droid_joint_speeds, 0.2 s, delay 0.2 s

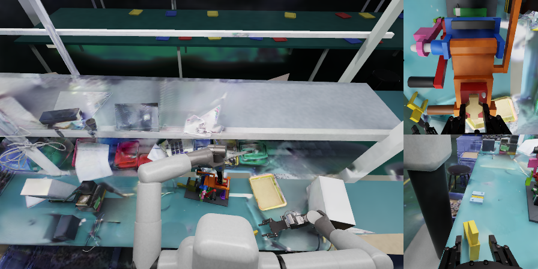R joints 77 85 -129 -87 61 -53 73, 195 -269 103, -17 94 -31, 98 18 1, 42. L joints -114 3 118 -72 118 -41 60, 420 -55 217, -4 -17 -98, 99 -16 -1, 26. Camera -52 57 1192, 63 0 -77, 2 -100 1

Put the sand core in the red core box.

[0.00, 0.00, 0.00, 0.00, 0.00, 0.00, 0.00, 0.42, -0.01, -0.03, 0.02, 0.03, 0.02, 0.01, 0.05, 0.42]
